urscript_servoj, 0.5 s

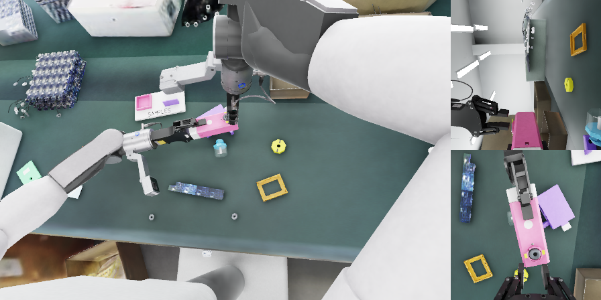R joints 113 31 -128 -91 58 37 48, 442 -99 177, 2 17 -98, 100 -2 1, 24. L joints -33 35 63 -68 65 -42 35, 430 -14 129, 22 -98 1, 1 -1 -100, 40. Camera 152 -204 737, 33 19 -92, 6 -98 -18
servoj([1.9785, 0.5443, -2.2338, -1.5823, 1.0184, 0.6475, 0.8310]) # right
rq_move(168) # right
servoj([-0.5752, 0.6106, 1.0944, -1.1844, 1.1343, -0.7351, 0.6143]) # left
rq_move(110) # left

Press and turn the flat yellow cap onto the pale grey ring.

servoj([1.8860, 0.6456, -2.2907, -1.5524, 0.7416, 0.3396, 0.9396]) # right
rq_move(169) # right
rq_move(154) # left
